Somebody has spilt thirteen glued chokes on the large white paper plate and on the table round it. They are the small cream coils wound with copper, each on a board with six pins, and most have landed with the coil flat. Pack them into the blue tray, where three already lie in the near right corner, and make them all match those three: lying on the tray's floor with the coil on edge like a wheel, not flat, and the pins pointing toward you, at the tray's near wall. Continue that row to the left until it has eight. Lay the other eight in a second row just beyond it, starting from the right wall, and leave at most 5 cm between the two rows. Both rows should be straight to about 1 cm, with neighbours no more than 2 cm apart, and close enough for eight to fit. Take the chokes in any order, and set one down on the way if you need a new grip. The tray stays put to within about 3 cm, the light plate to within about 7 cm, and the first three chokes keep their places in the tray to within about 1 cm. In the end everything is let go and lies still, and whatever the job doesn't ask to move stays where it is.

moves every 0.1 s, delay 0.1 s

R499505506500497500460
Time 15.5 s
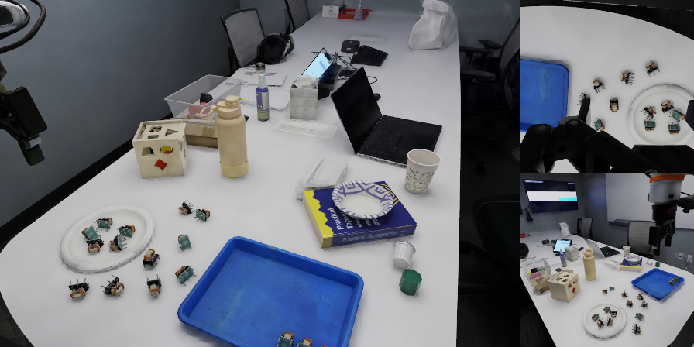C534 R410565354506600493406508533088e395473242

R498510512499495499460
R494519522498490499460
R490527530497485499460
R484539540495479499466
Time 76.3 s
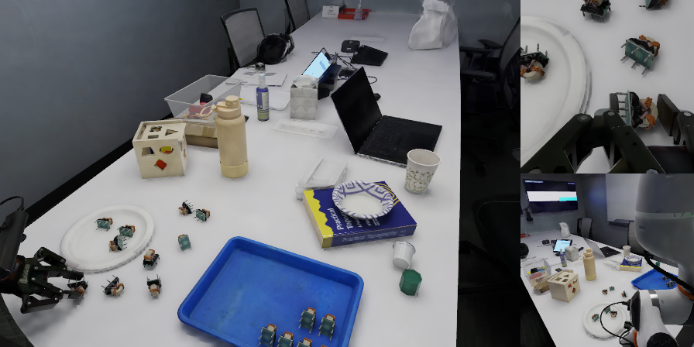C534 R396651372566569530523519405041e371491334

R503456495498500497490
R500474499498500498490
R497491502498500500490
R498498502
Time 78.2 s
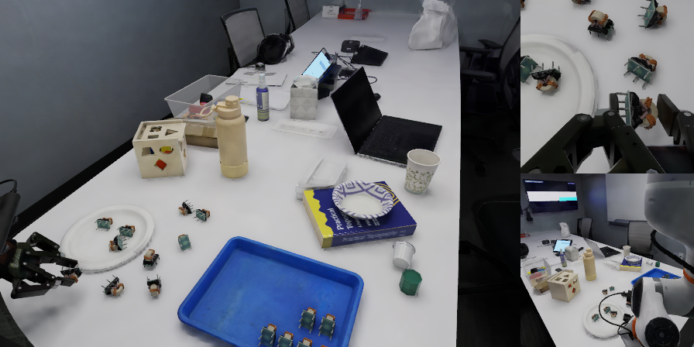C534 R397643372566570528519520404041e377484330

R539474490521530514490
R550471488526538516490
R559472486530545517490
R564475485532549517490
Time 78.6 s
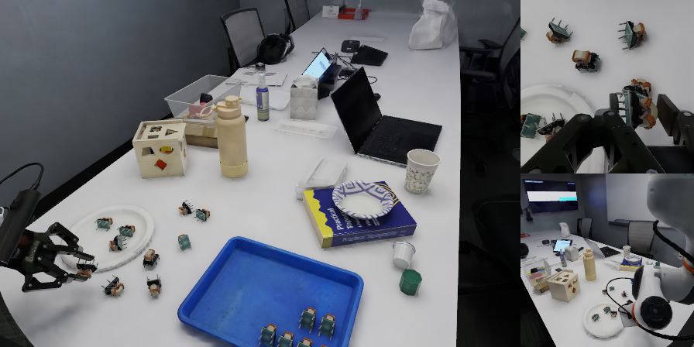C534 R408639371566572521488538408041e383480328

R566479484534553516490
R566483484535554514490
R566488485536555511490
R565492486536556509490
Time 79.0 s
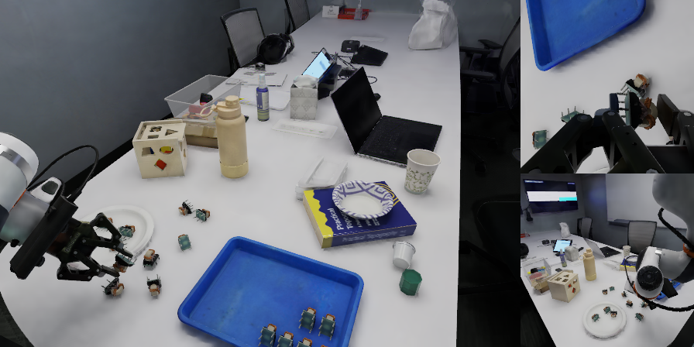C534 R432633368565576508436560452041e396475327

R566499488535556505490
R568505491534557503490
R569509494534557499490
R571512495534557497490
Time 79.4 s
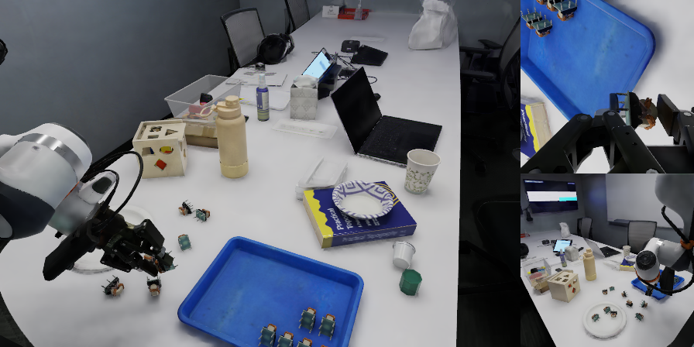C534 R451632365564577497424564509041e404474328

R572516495534557494490e522523531
R573518495534557492490e523527534
R574521495534557489490
R575522496534556487490
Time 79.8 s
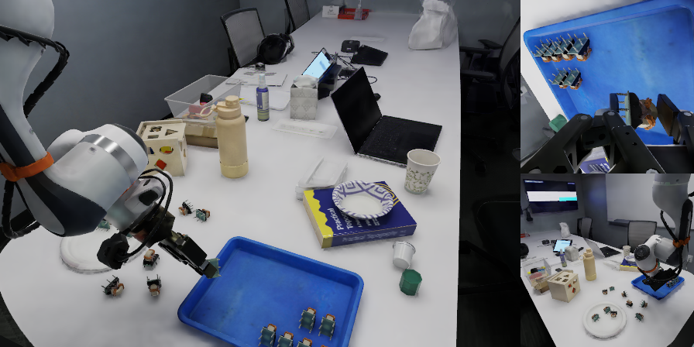C534 R476635362563576483458551575041e412480335

R574523496532553485490
R572524497531551483490
R563522497527544484490
R556520497524538484490
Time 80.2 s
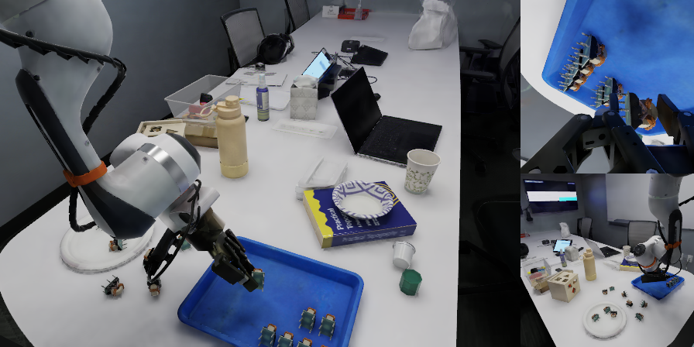C534 R497640359562574472512527596041e419489343

R540510493518530487490
R529501490513524490490
R516498493509515494490
R509496496505508496490
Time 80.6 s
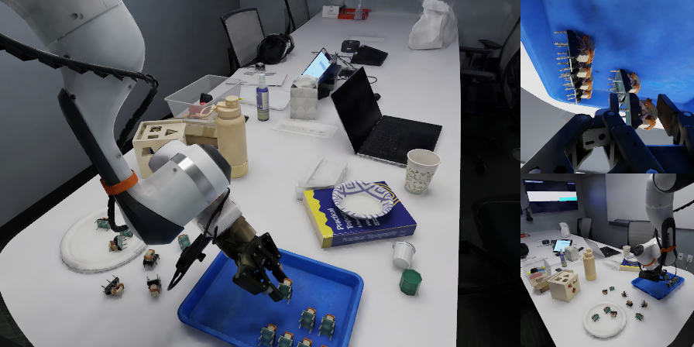C534 R507642357560572466538512592041e423495348

R504496499503504497490
R502497500502502497490
R501497500502502498490
R501497500502501498490
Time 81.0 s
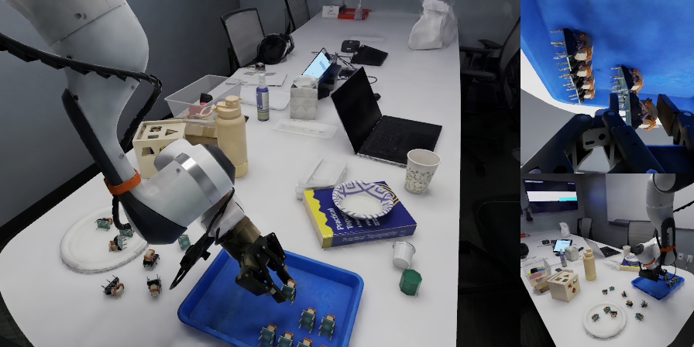C534 R508642356560572465542509590041e424495348

R503503501
R504509501501499498490
R506518502
R508527503500497498490
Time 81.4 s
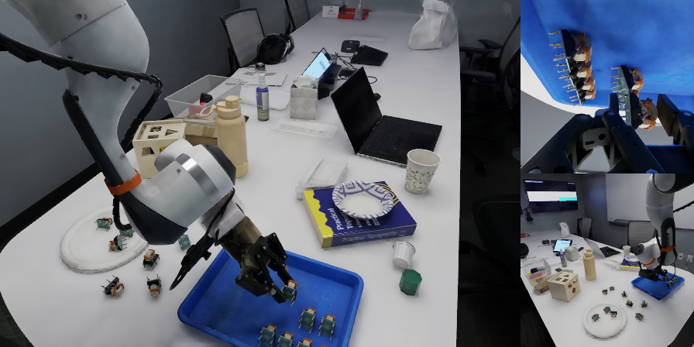C534 R508643356560572465544507590041e424497349

R509531502500497498490e493537524
R509533501499497498490e492540524
R507528500499497499490
R504523500
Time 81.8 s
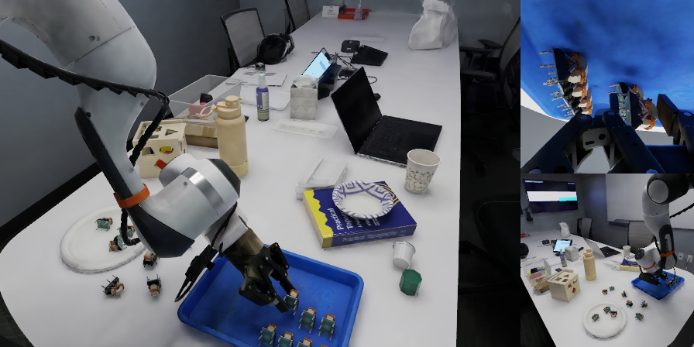C534 R510650355561572465543507590041e423503353

R501515499500499499490
R499509497500501500490
R499505498
R499502500e491506504
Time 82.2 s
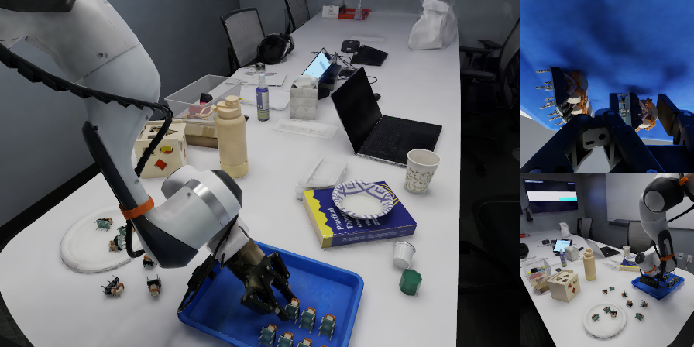C534 R510655354561571465543507590041e423508355

R499502501e491506504
R499502501
R499502500
R499502499499497501490
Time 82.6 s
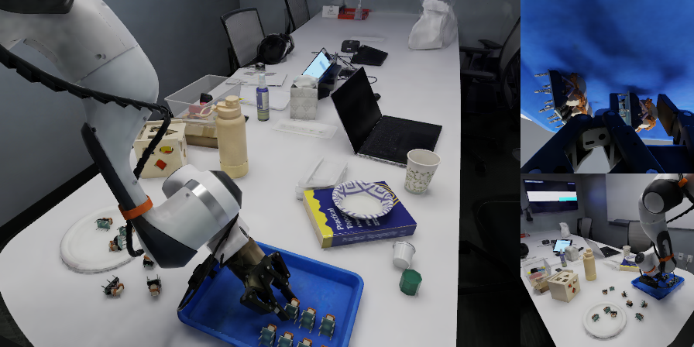C534 R510655355561571465545506589041e422509356

hold
hold
R499500498
R498499498
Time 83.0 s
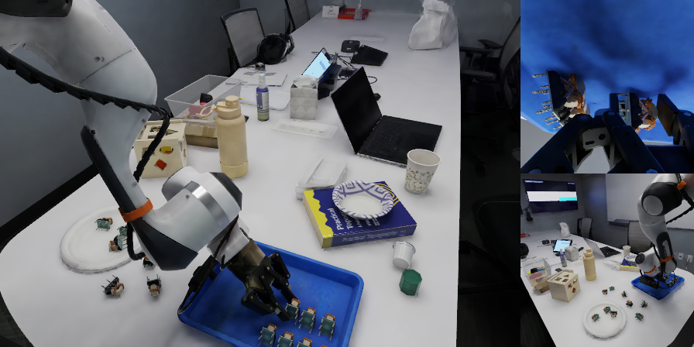C534 R510655355561571466543507590041e421510357

R498499499
R498499499
hold
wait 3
R500498500500500500514
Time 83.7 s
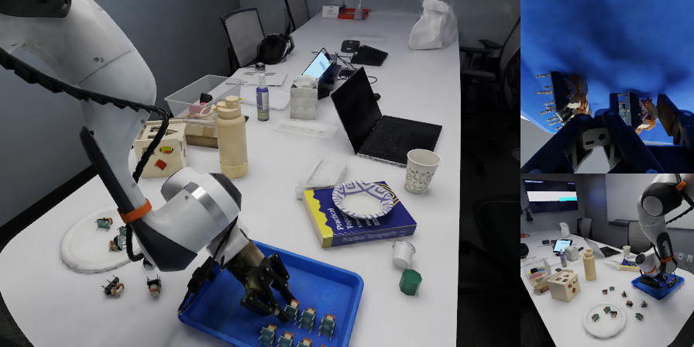C534 R510656354561571465543507590041e420510357

R500498500500500500513
R499499500500500500513
R499499500500500500507
hold
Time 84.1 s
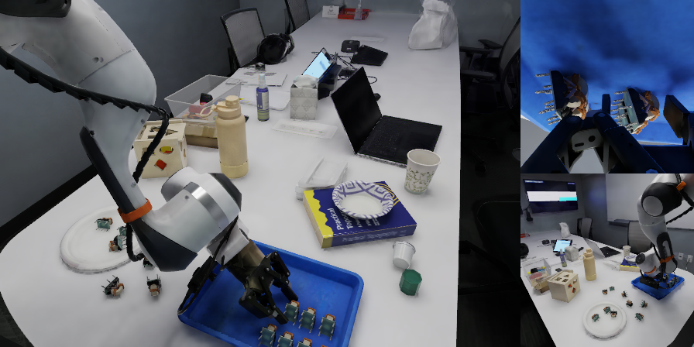C534 R510655354561571465543507590054e420510357

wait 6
R496490499499501500500
R493480498498502501500
R488467501498502502500
R484457504497501502500
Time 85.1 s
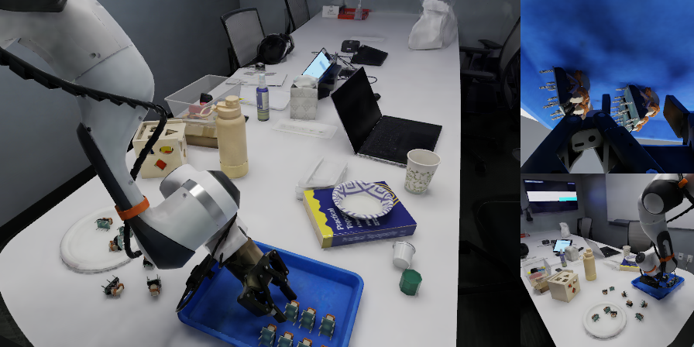C534 R509653354561572465543508590054e420507355

R476454508494497505500
R468455511491494508500
R456462515484487512500
R447469519480482516500
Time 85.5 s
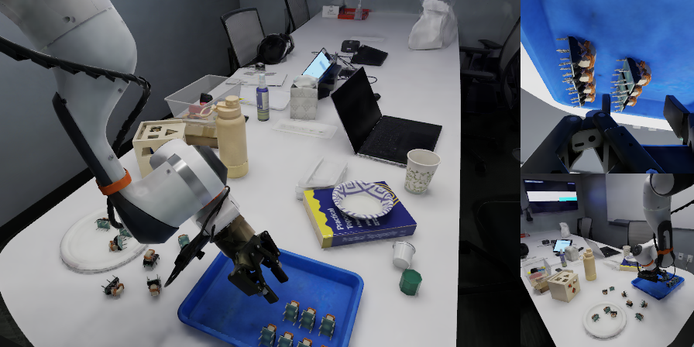C534 R504642358559572464538515591054e419495349

R437475526474475520500
R431478531470470523500
R426482536467466526500
R424485540466464527500
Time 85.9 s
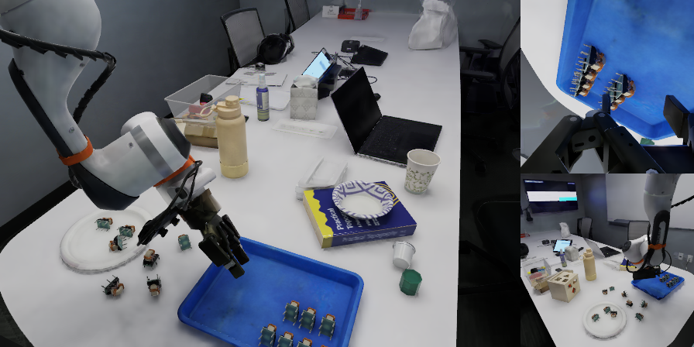C534 R481634367553574459501547588054e415486341

R424493545466463528500
R425500548466463529500
R423508550467463530500
R422515552467463531500
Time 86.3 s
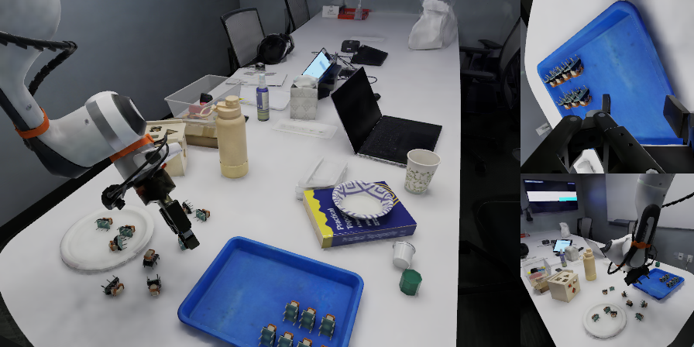C534 R454630380548575455452566558054e411485341

R420522553468463532500
R417528554468463533500
R417532552470465533500
R417535551471467533500
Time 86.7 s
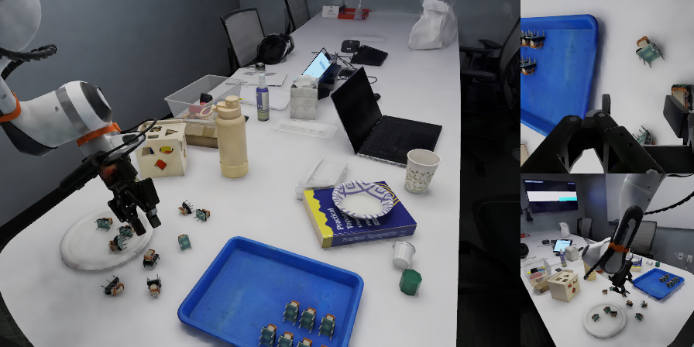C534 R431632392544576451419557516054e408491346

R427534544475472530500
R436532538479476526500
R453525526485482519500
R465519516490486514500
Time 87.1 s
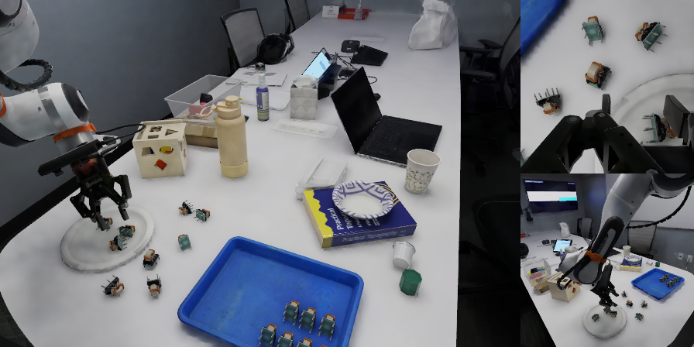C534 R408638403539576448408530475054e405503354

R481513509494493509500
R492509506497498504500
R499506505
R501506504
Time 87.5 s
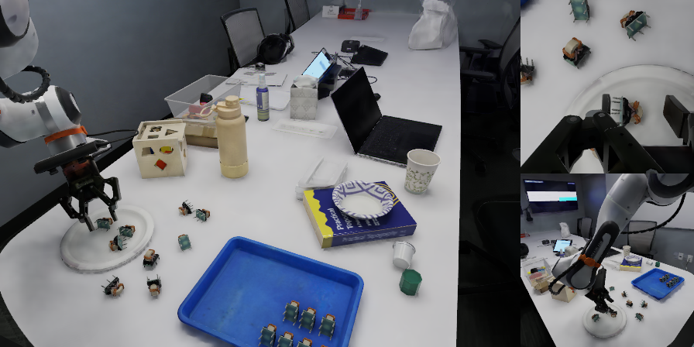C534 R401641405537577448409519463054e404508357

R501506504
R501507503
R500507503
R500506502
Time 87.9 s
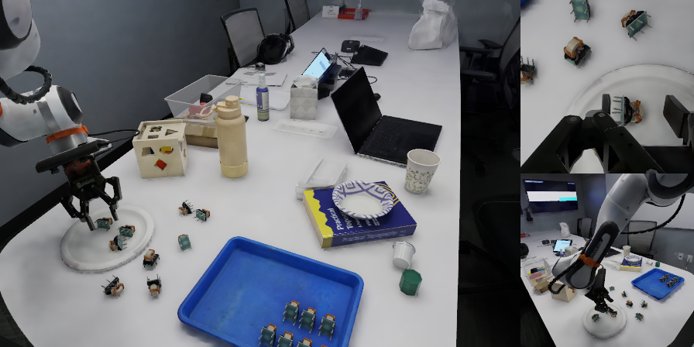C534 R401641406537576447409519464054e404509357

R499504502
R499502501
hold
hold
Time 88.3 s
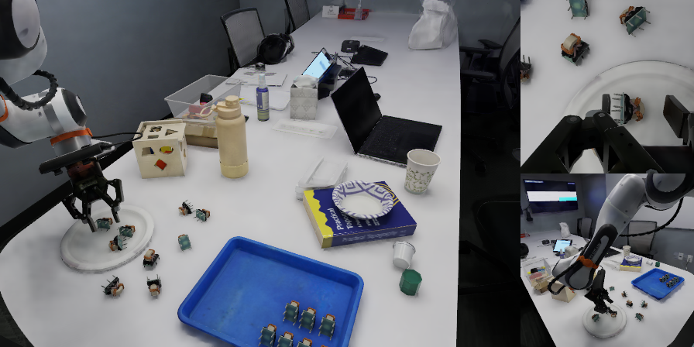C534 R401643406536576446408518465054e405511358

R500498500
R501498499
R501498499
R501498499
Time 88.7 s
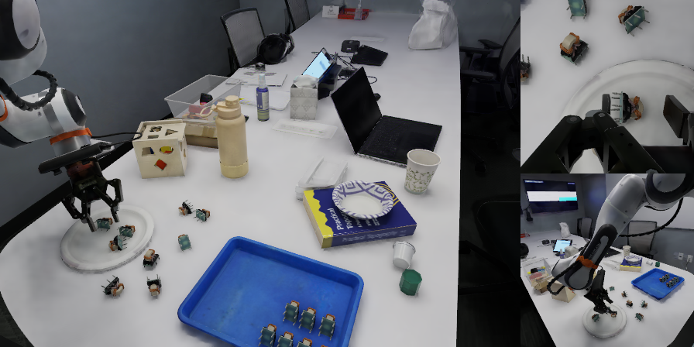C534 R401643406535576446408518465054e405511358

R501498499
R501498499
R501498499
R502506501
R503514504502500500500
R505522503
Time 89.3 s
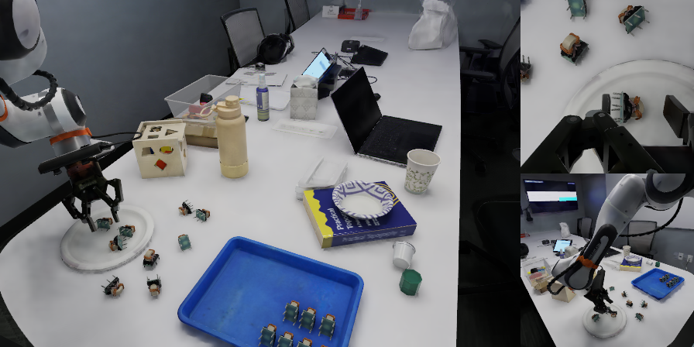C534 R401643406536576446408519466054e405511358

R506530503502500500500
R508536503
R509538503
R508532500501500501500
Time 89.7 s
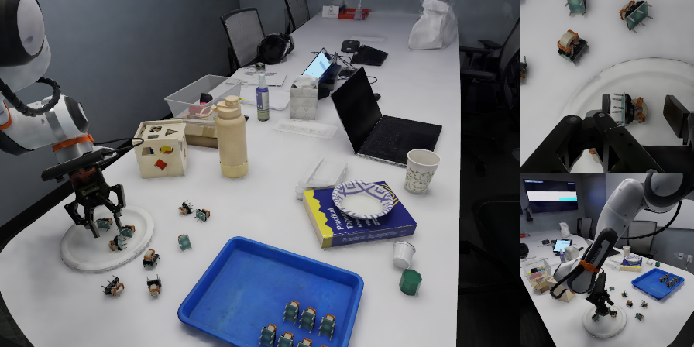C534 R402649405537575446408520466054e405514359

R507525497500500501500
R505518499
R503513503
R502511506
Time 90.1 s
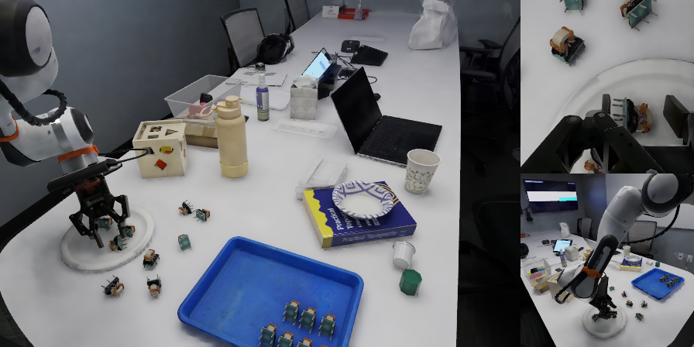C534 R404653402537574444408519465054e406517360

R502510506
R502510506
R502510506
R502510506
R502509505
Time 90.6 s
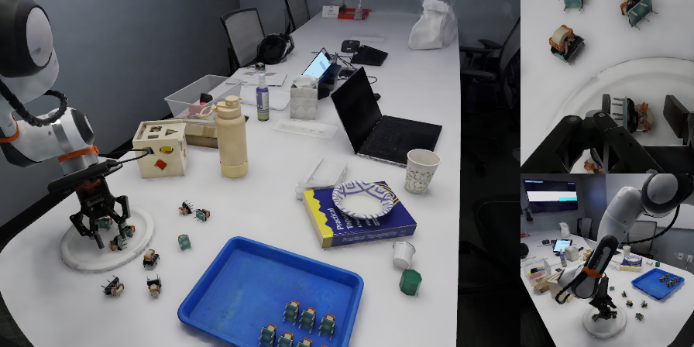C534 R404654403536575445408519466054e406517360

R502507503501500501460
R501504503500499501460
R500501502500499501460
R499499501500499501460
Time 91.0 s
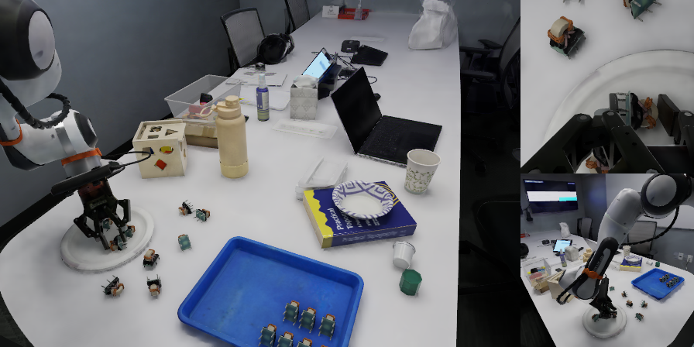C534 R404656404536576446408519466040e406518361

R499499501500499501460
R500500500500499501460
R500487493498499501460
R501475487496500500490
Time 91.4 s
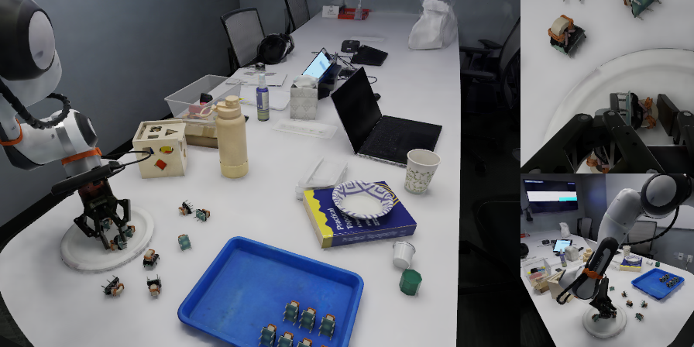C534 R404656404536576446408519466040e406518361

R500465485496500501490
R499455483496500501490
R498454484496500502490
R498455484497501502490
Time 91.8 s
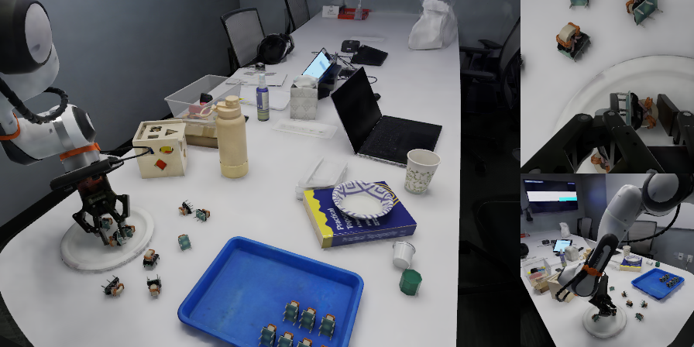C534 R405651404537576446408519464040e406515360

R498469491499501501490
R498483498500502500490
R498490496
R498494493
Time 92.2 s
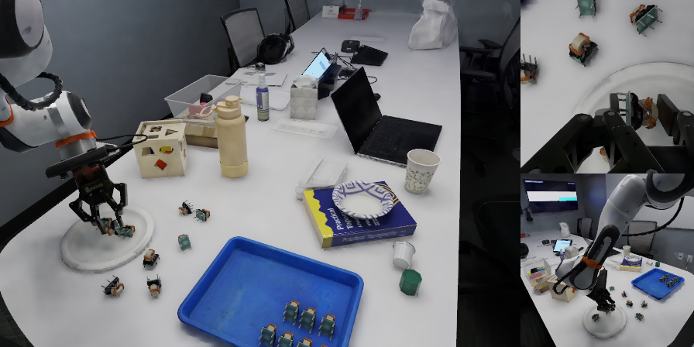C534 R405644406537577447409519464040e407510358

R498494493
R498494493
R498494493
R498494493
R498494493
R498494493
R498494494
R499494496
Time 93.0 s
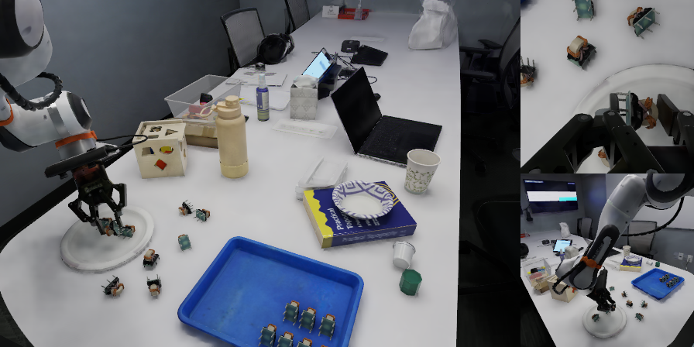C534 R404644405536576446408518465040e407510358

R499495497
R499497498
R500499498
hold
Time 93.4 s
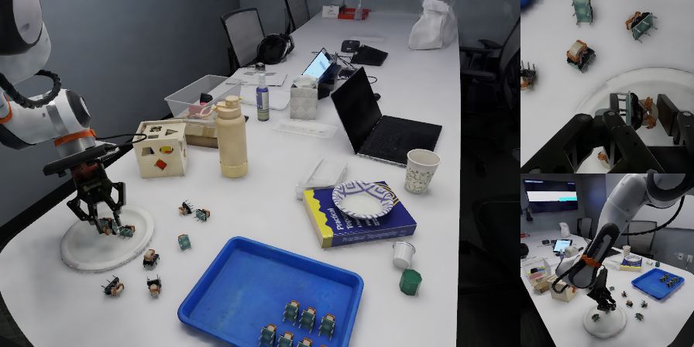C534 R404643404536576445408518465040e407509357

hold
hold
hold
hold
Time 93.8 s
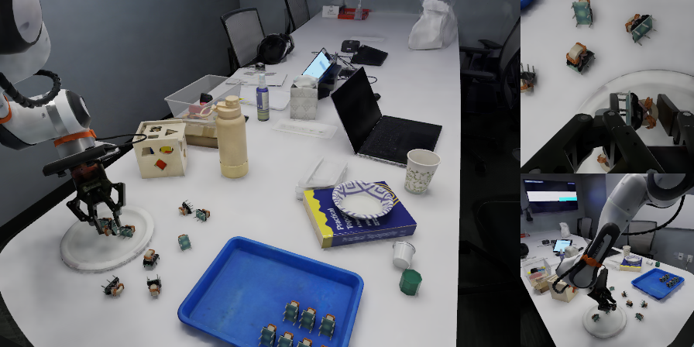C534 R404643404536576445408518466040e407509357

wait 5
R505497499503501498490
R510494496506503495490
R522487490509508490490
R533480484512511485490
R549475477517517479490
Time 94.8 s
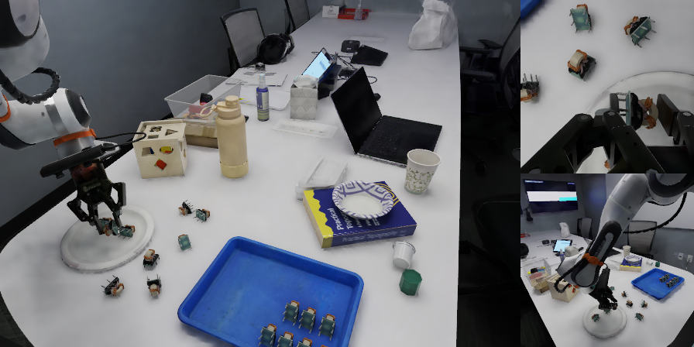C534 R407641402537576446407527475040e408504355

R559472471520522474490
R568473467524527470490
R572475464526530468490
R575480464529532468490
